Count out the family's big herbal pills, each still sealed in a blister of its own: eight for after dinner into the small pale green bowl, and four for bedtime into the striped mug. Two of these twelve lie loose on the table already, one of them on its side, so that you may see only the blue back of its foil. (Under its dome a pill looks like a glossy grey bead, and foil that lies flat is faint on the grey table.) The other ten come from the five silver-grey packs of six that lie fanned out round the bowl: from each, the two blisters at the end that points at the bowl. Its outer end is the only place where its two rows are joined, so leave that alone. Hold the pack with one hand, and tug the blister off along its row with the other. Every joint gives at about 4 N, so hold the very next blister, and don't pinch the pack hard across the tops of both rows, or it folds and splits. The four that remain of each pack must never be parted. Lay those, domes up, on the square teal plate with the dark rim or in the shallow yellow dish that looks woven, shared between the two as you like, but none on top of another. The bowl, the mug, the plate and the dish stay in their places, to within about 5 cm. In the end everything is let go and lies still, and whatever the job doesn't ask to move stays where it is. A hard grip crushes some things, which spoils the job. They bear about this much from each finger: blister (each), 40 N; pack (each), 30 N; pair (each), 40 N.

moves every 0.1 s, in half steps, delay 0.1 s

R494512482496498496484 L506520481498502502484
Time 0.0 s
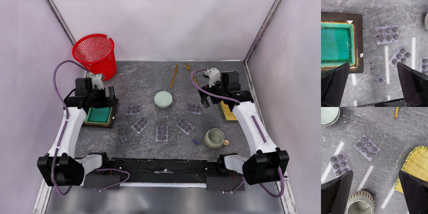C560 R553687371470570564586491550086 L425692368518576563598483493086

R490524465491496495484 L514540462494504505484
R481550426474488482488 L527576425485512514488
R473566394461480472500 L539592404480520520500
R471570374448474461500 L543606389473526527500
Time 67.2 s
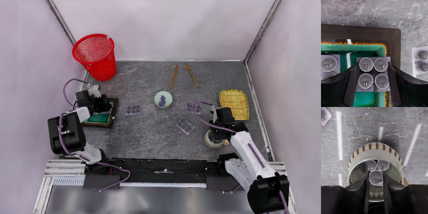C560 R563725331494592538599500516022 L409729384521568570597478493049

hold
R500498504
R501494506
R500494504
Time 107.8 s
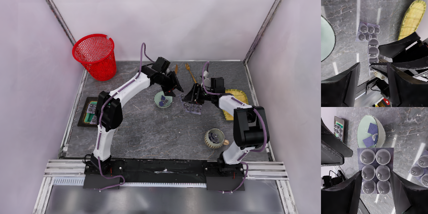C560 R526710381424548544561576521050 L517702387559578521577437514047

hold
hold
hold
hold
R502504500
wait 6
L510514501
L520532504
L532546503
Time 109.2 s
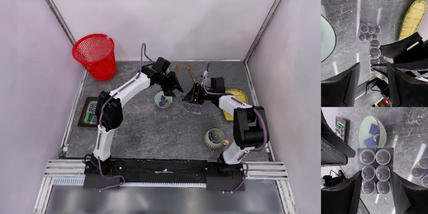C560 R525710381424547544560577522050 L517702387559578521577438514047

L541558504
L536550500
L526534501
L517510504
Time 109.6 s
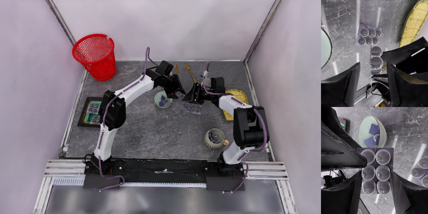C560 R525710381424547544560577522050 L521708387560578520577438514047

L513498509
L513498509
L513498509
L511496509
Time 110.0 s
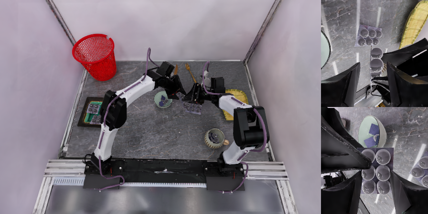C560 R525710381424547544560577522050 L522709387559578520577438514047

L511492507
L511490509
L511492505
L506498503
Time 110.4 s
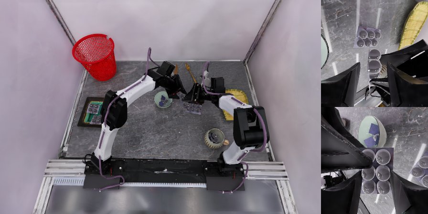C560 R525710381424548544560577522050 L523709387560577521577437514047

hold
L498504498
L496504498
hold
